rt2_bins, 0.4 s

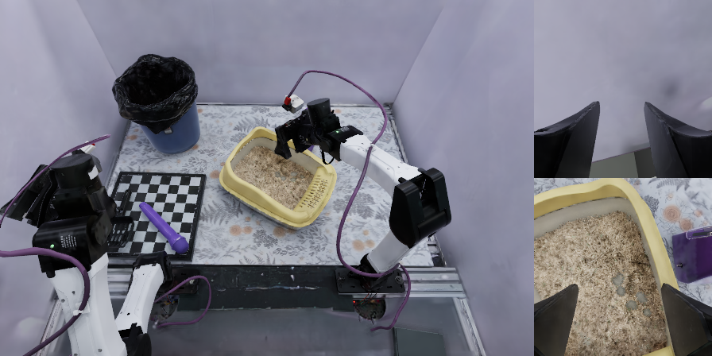R 389 -62 191, 57 59 -57, 68 -73 -7, 84. L 44 473 395, 32 91 -28, 7 -31 -95, 45. Camera -193 19 887, 54 -2 -84, -1 -100 2

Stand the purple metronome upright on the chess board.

0 154 92 121 134 116 123 2 128 128 128 128 128 128 117
